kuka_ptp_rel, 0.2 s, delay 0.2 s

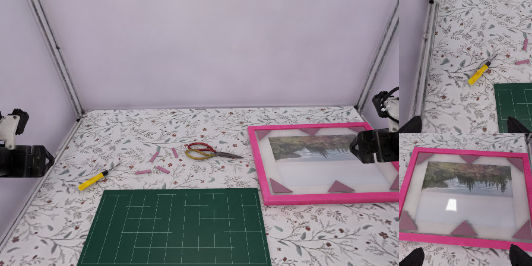R joints -1 54 50 -43 -4 -4, 279 -390 207, 69 6 -72, 8 -100 0, 84. L joints 2 54 50 -43 4 3, 279 397 206, 69 -5 -72, -6 -100 1, 84. Camera -161 -6 635, 77 2 -64, -2 -100 -5

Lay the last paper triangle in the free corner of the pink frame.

R: PTP_REL {A1 0.11, A2 -0.06, A3 -0.05, A4 -0.04, A5 0.09, A6 0.10}
R: GRIP(85.4)
L: GRIP(85.1)
